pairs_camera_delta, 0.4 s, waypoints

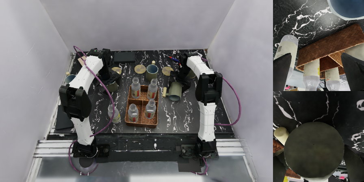R 274 -17 952, -17 61 77, 96 29 -2, 90. L -147 -16 831, 0 52 85, 65 -65 40, 90. Camera 853, -1 -50 -86

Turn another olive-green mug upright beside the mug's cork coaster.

R: position x=-5 y=+15 z=-12 rotation rx=-3.9 ry=-0.4 rz=+0.9 grip=+1 | L: grip=+1
